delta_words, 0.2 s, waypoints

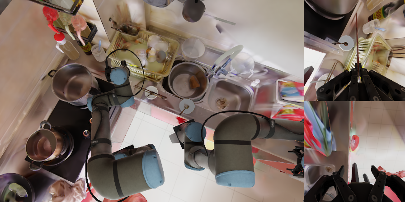R 738 947 -82, -4 100 -2, -31 -3 -95, 88. L -166 967 458, -6 86 51, -9 -51 85, 8. Camera 1171, 0 97 26, 100 0 0

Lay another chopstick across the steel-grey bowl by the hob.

R right 0 L right 1 down 73 near 7 tipnear 9 cw 12 tipleft 17 close 8
